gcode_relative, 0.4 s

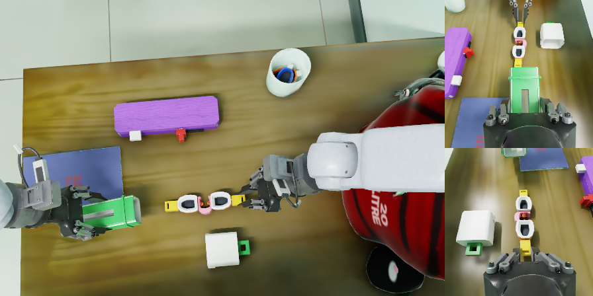R 358 -16 26, 1 53 -85, 100 -2 -1, 20. L 338 254 83, 3 -52 -85, -100 -7 1, 56. Camera 121 43 1229, 28 -2 -96, -9 -100 0

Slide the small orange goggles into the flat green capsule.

T1 G91 G1 X-1.0 Y-3.4 Z49.1 A-3.1 B0.0 C0.6 S0.0
T2 G91 G1 X0.0 Y0.0 Z0.0 A0.0 B0.0 C0.0 S15.2
